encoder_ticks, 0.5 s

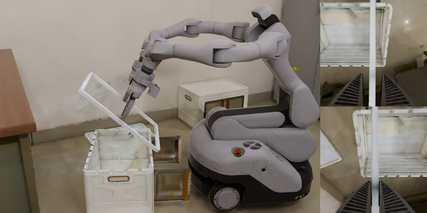R joints 46 -35 -106 -74 -37 38 51, 697 -171 520, 45 -2 -89, 3 100 -1, 16. L joints -39 38 89 -76 41 -45 -59, 694 165 548, 46 -1 -89, 1 100 0, 40. Base. Camera 628 1652 1133, -7 -94 -34, -100 7 0
2576,1644,846,1205,1627,2477,2632,16,1603,2485,3064,1183,2516,1537,1379,40,0,0,2048

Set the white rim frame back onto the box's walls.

2576,1644,846,1205,1627,2477,2632,2,1624,2457,3075,1242,2577,1533,1448,38,0,0,2048
